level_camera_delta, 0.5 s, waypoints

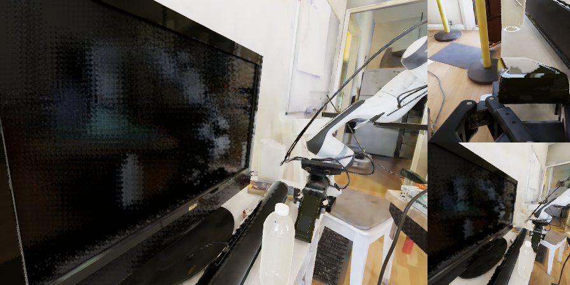R 327 367 623, -52 31 -80, -83 4 55, 54. Camera 410, 1 22 98, 100 -4 0

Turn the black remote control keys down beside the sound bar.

R504526521511501497520
